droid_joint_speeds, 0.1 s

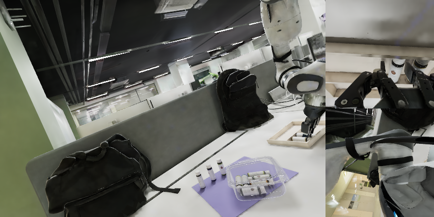R joints -14 38 -14 -128 116 160 -136, 435 -275 21, 42 -2 -91, 5 100 0, 40. Camera 48 597 431, 89 -46 -5, -44 -81 -37

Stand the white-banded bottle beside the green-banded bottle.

[0.01, 0.02, -0.01, 0.02, 0.02, -0.02, -0.05, 1.00]
